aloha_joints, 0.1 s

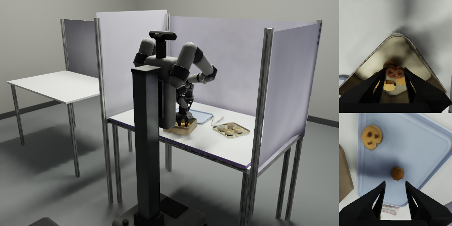R joints -54 -2 -80 -73 -18 41 -67, 465 112 60, -1 0 -100, 89 46 -1, 48. L joints -55 16 -106 -118 15 72 -21, 218 -21 34, -1 1 -100, -90 45 2, 44. Torso joints 640. Base. Camera -1314 -1147 819, 73 59 -34, 63 -78 0
[-0.952, 0.276, -1.856, -2.063, 0.260, 1.263, -0.360, 0.49, -0.937, -0.032, -1.392, -1.282, -0.320, 0.723, -1.176, 0.53, 0.640, 0.000, 0.000, 0.000]

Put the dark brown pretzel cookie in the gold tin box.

[-0.955, 0.268, -1.860, -2.056, 0.282, 1.256, -0.346, 0.47, -0.934, -0.034, -1.392, -1.276, -0.322, 0.719, -1.176, 0.53, 0.640, 0.000, 0.000, 0.001]
